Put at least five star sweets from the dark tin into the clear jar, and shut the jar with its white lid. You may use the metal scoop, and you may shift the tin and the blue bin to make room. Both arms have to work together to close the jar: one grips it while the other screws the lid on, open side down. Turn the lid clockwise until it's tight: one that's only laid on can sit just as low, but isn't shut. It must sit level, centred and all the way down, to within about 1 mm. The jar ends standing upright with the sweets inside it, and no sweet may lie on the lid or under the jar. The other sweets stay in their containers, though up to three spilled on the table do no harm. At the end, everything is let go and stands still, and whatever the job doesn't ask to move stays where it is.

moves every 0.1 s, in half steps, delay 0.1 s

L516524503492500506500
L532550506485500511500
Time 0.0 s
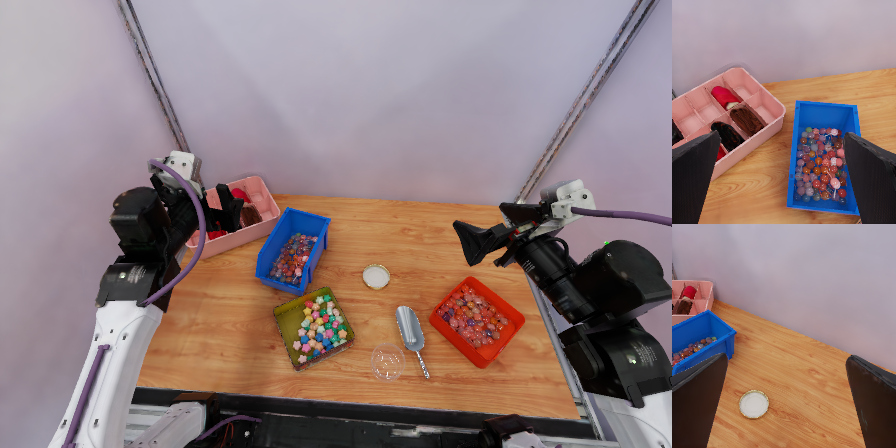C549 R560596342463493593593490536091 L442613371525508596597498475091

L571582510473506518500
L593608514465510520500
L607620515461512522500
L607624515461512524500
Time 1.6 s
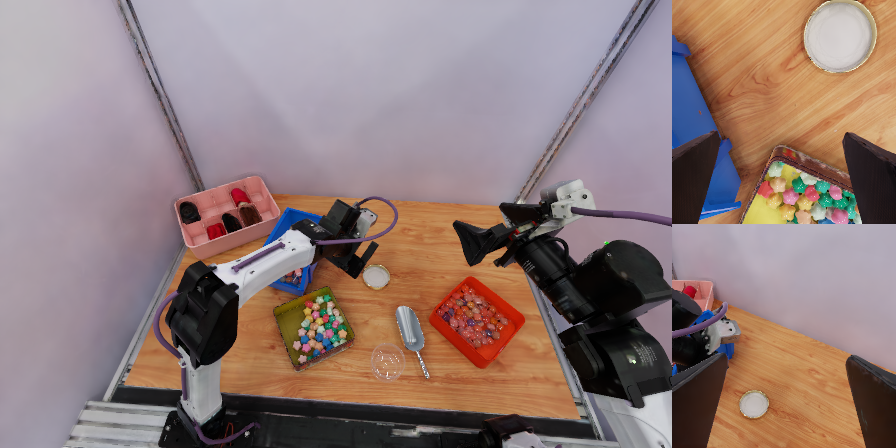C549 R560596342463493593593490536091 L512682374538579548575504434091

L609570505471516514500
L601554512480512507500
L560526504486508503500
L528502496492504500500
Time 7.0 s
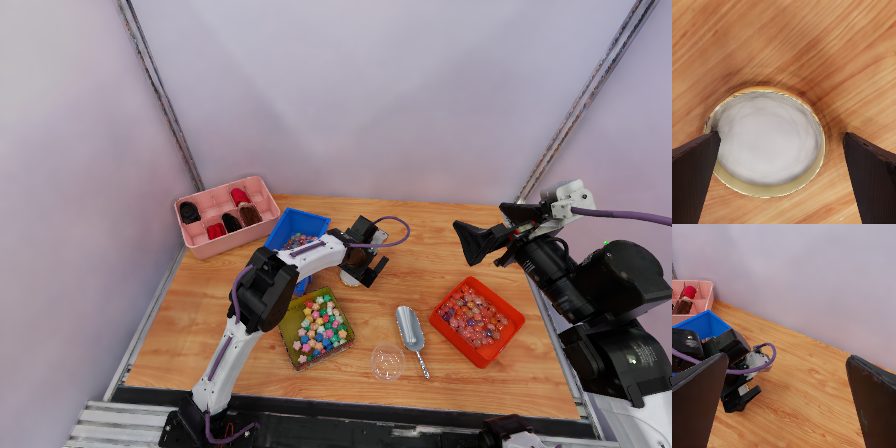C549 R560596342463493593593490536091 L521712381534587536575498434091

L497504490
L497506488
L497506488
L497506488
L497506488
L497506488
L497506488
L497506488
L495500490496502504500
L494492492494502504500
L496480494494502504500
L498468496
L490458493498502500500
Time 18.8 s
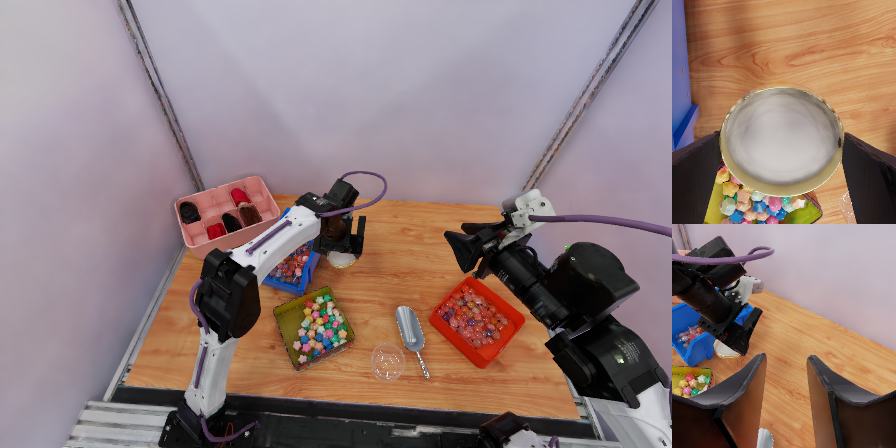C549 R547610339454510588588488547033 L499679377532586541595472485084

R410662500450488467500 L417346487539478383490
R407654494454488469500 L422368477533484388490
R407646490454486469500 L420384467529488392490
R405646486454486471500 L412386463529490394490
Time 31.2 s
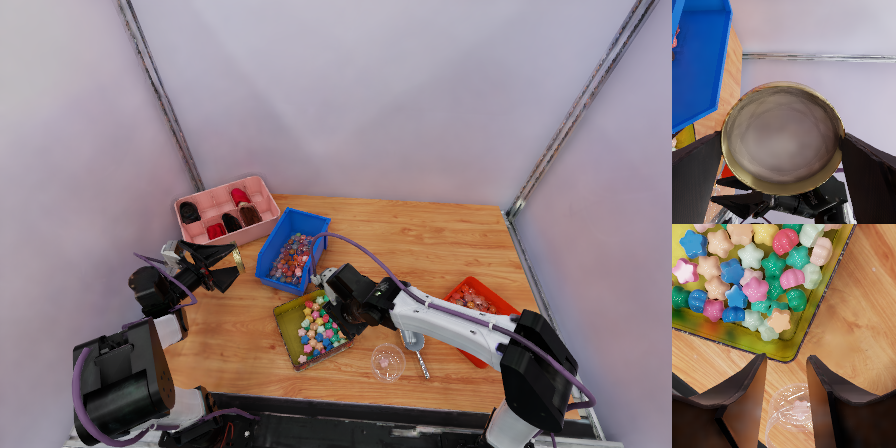C549 R501692335471589534575499566032 L441659365559500580497400502085

R385486581506562500500
R394488569506550502500
R400484560508538503500
R442482532506524502500
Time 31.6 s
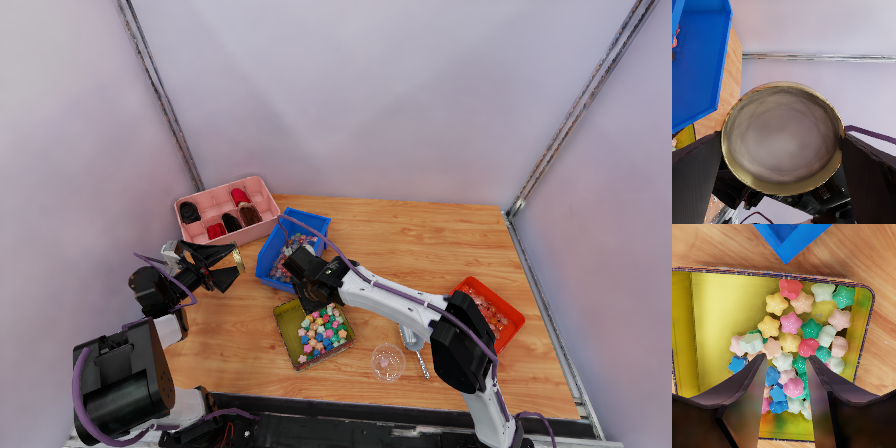C549 R481692350477587543588500547032 L441659365559500580497400502085

R475480510506514500500
R501482492504508498500
R503480492504506498500
R500478494504504498500
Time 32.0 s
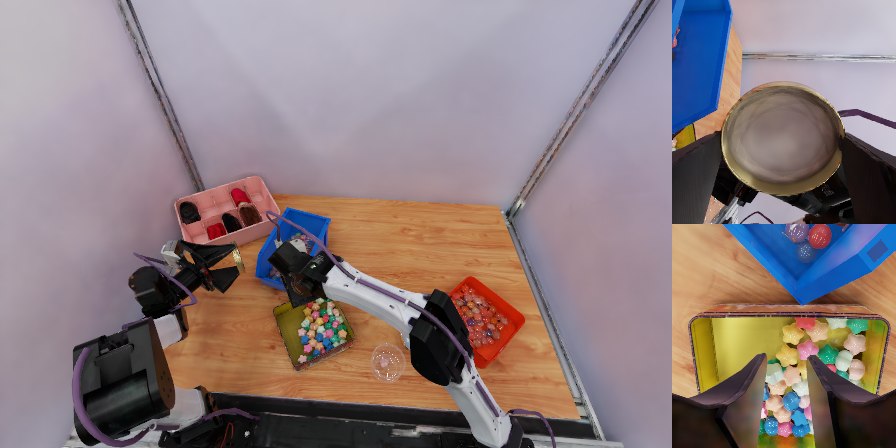C549 R478693352478587544590501543032 L441659365559500580497400502085

R502480494504504498500
R498478494
R494478498
R492478500
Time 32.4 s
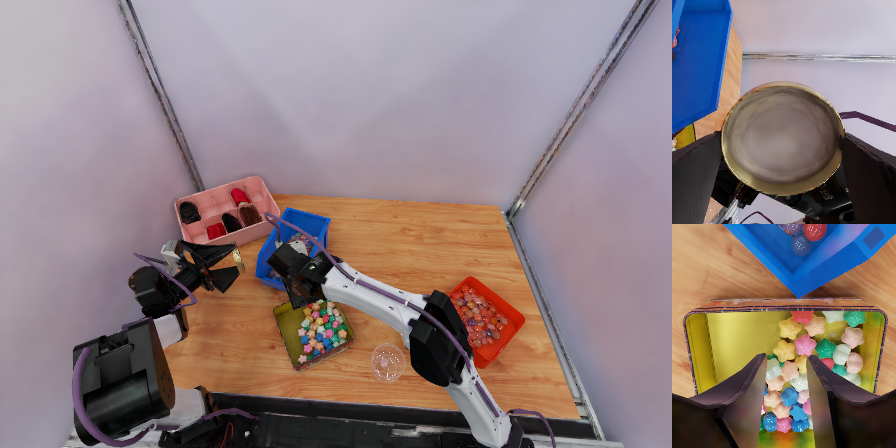C549 R479692351481587545591498542032 L441659365559500580497400502085

R494482504
R498490504
R500494502
R502496500
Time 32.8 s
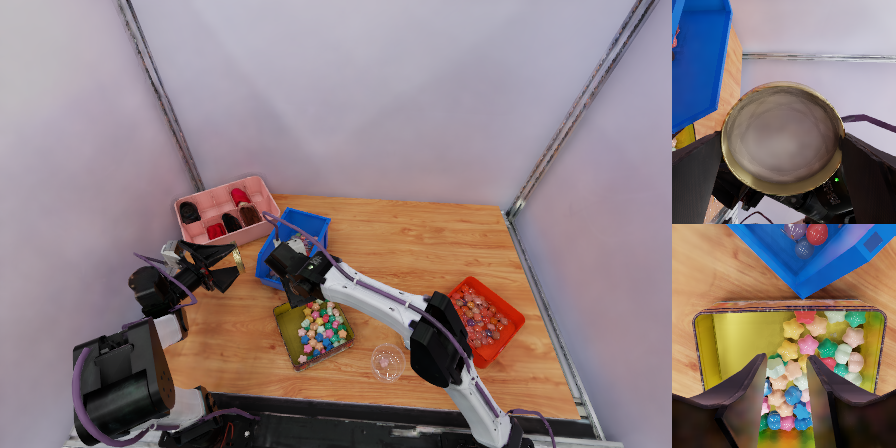C549 R478690351481587546591499541032 L441659365559500580497400502085

R500496500
R502496500
R500496500
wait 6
R502504500
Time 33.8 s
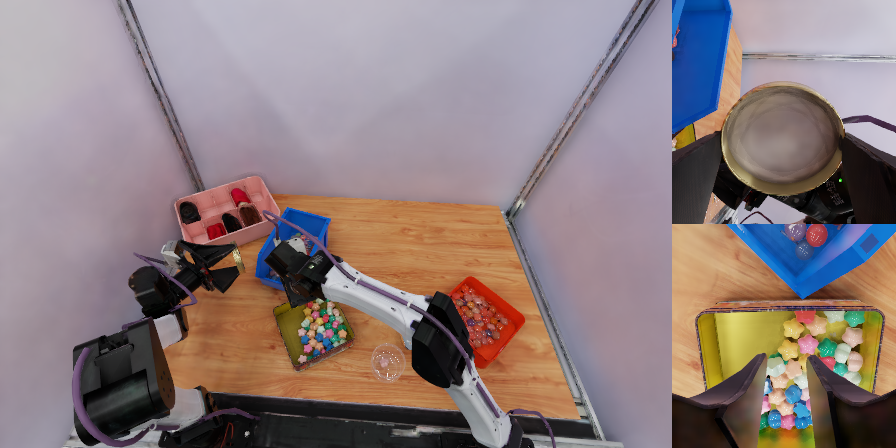C549 R478690351480586546591499541032 L441659365559500580497400502085

R502504500
R493514486502492504500
R484524473507486510500
R487542459504482508500
R481548451504480508500
R478546465504482506500
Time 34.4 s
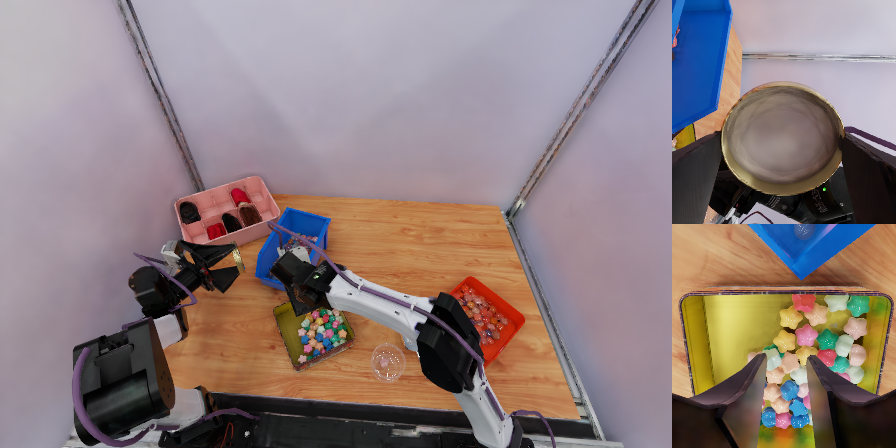C549 R480695345478586546589499545032 L441659365559500580497400502085

R483546477502486504500
R486540493502490504500
R488538499500494504500
R492536497500494502500
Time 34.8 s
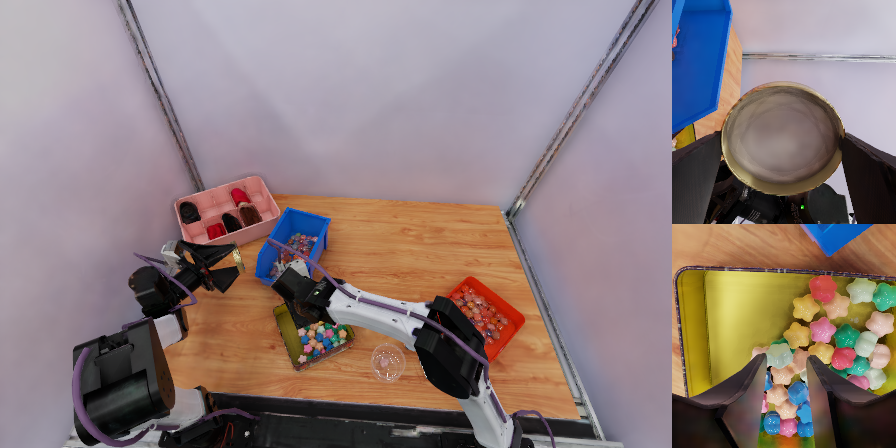C549 R480701343476586545588499548032 L441659365559500580497400502085

R494536494498494500500
R496532494498494498500
R496526494498494498500
R496524494498494498500
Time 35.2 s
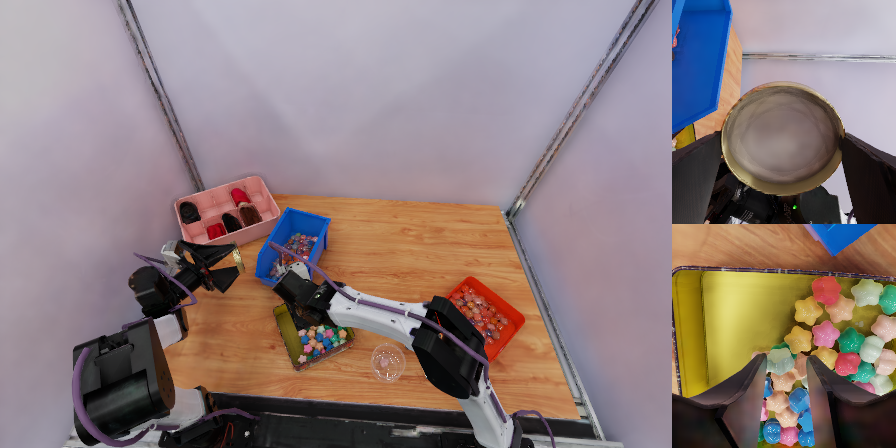C549 R479703343475585546588500548032 L441659365559500580497400502085

R498524494496494496500
R498524492496494496500
R498524492496494496500
R498524494498496496500
